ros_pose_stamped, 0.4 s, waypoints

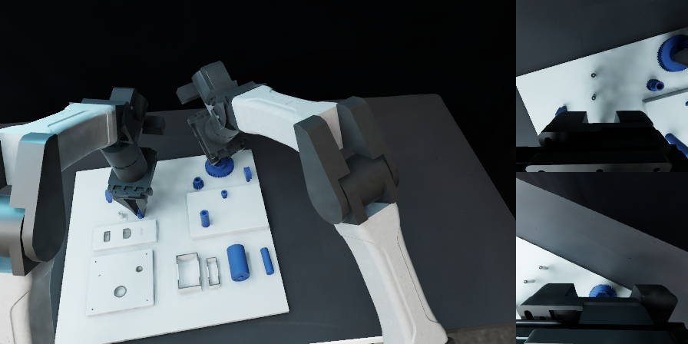R 502 -9 34, 51 25 -82, 43 -90 0, 30. L 398 156 25, 20 -4 -98, -23 -97 -1, 10. Camera -115 0 707, 64 -10 -76, -15 -99 0
right_pose: {position: {x: 0.5018, y: -0.0092, z: 0.0337}, orientation: {x: -0.931, y: -0.211, z: -0.292, w: 0.066}}
right_gripper: {position: 0.0298}
left_pose: {position: {x: 0.3978, y: 0.1565, z: 0.0255}, orientation: {x: 0.988, y: -0.116, z: 0.104, w: 0.009}}
left_gripper: {position: 0.0104}

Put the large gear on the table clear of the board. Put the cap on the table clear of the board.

right_pose: {position: {x: 0.5022, y: -0.0134, z: 0.0758}, orientation: {x: -0.930, y: -0.211, z: -0.292, w: 0.066}}
right_gripper: {position: 0.0000}
left_pose: {position: {x: 0.4005, y: 0.1650, z: 0.0692}, orientation: {x: 0.988, y: -0.116, z: 0.105, w: 0.013}}
left_gripper: {position: 0.0000}
